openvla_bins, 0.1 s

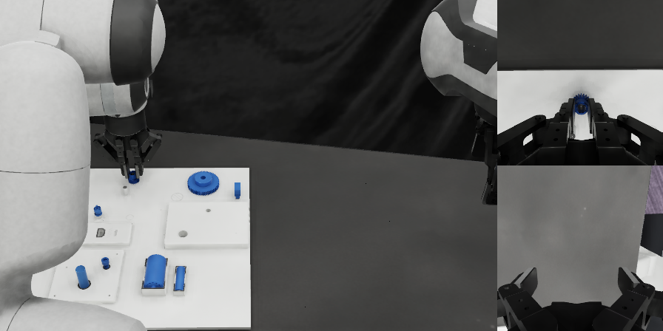R 314 13 877, 2 73 68, -11 68 -73, 85. L -228 6 1297, 0 76 65, 100 0 1, 14. Camera 908, 0 -75 -67

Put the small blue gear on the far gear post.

128 128 128 128 128 128 255 128 128 128 128 128 128 1
